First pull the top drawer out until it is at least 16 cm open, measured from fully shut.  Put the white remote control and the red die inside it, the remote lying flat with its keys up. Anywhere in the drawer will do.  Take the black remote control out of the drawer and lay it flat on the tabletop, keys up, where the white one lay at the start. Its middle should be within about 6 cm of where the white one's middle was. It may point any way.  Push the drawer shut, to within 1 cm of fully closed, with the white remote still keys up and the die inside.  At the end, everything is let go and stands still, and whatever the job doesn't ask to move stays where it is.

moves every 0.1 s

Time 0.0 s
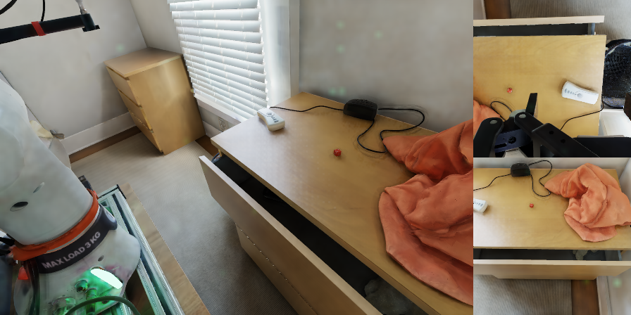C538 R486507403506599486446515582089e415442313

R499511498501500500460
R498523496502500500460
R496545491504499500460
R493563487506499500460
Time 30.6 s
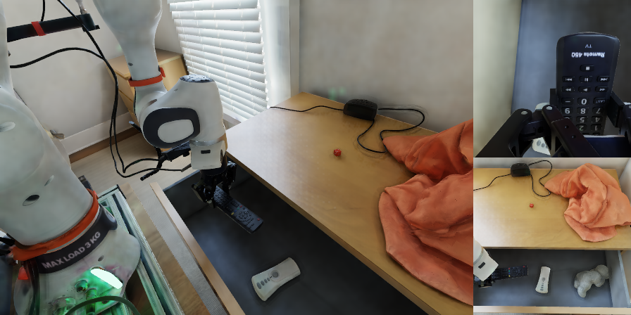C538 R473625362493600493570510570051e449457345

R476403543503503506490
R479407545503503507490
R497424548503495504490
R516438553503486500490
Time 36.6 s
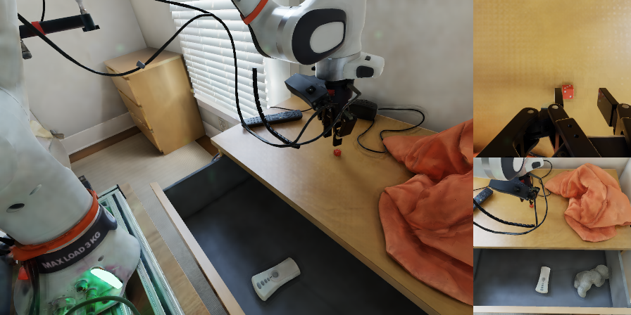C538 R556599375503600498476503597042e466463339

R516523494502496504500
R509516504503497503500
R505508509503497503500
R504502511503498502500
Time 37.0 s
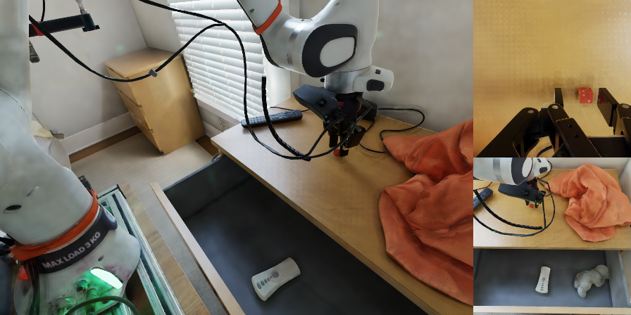C538 R558604373501600497475503597042e471467340

R503499510503498502500
R503498509503499502500
R502499508503499502500
R501499506502499502500
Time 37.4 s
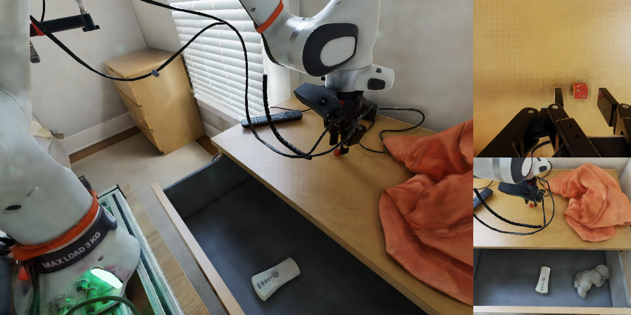C538 R559604375501600499474501597042e471467340

R500500503
hold
hold
hold
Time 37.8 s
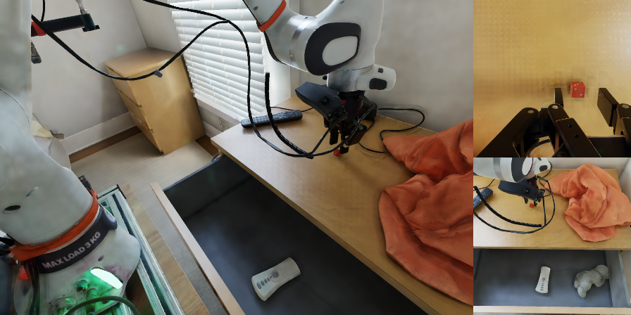C538 R559604375500600500473500596042e472468340

hold
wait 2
R500505500500502500494
R500511500500505500494
R500515500500507500494
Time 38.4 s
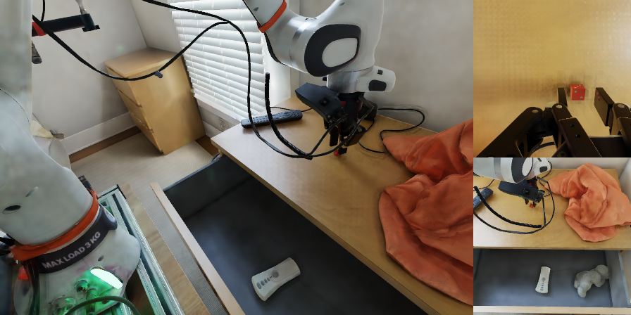C538 R558605375499600500475500597036e472468340

R502517501500508499500
R503513501500506498500
R505508502500505498500
R505504502500504497494
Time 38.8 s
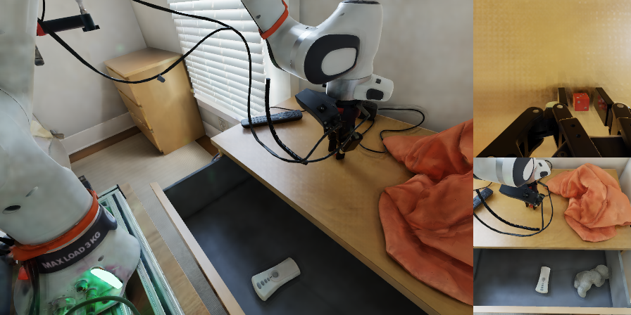C538 R558609375498600500478500598034e473470341

R505501502500503497494
R504500502500503497491
R504501502500502497500
R503501501500502498473
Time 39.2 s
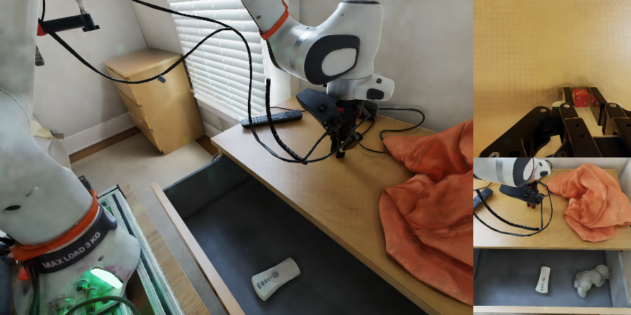C538 R559609375499600500480500598023e474470341

R501501501500501499476
R499501500499500499479
R499501500499500500487
R499491500499500500487
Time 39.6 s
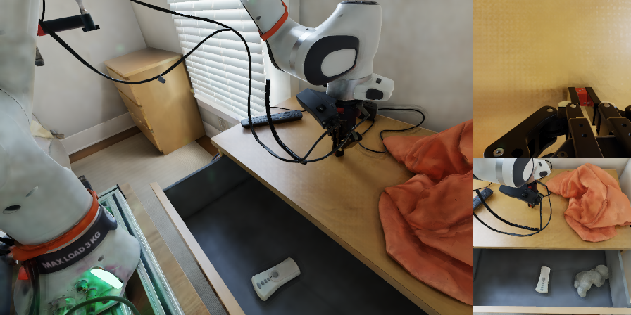C538 R559609376500600501481499598014e473470342

R499480499499500500487
R499470498
R499460496
R497465494
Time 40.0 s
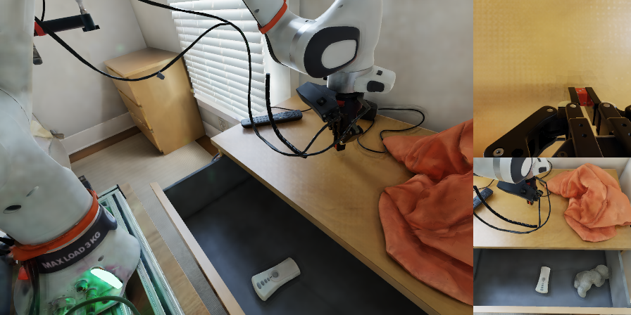C538 R560604377501600502482499598014e472468341

R495474492
R494484491498499502490
R493491491497499502490
R494494492
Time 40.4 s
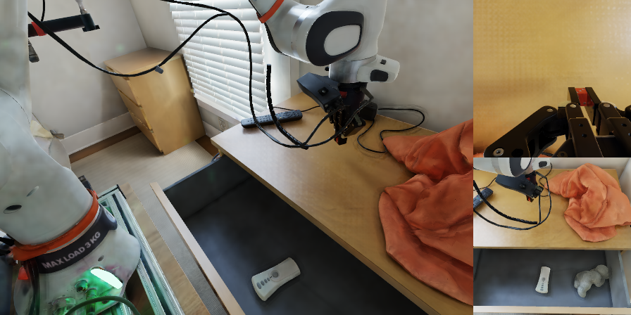C538 R560600376500600501482499598014e470466340

R495496495
R497497498
R498498499
hold
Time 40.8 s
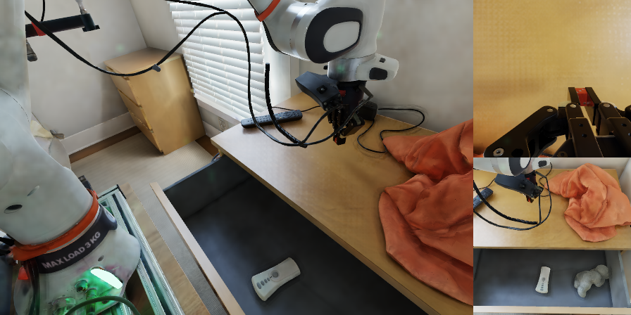C538 R559599375499600500481500598014e469465339

hold
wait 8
R490501500500498500490
R478501498500497500490
R454500496499493501490
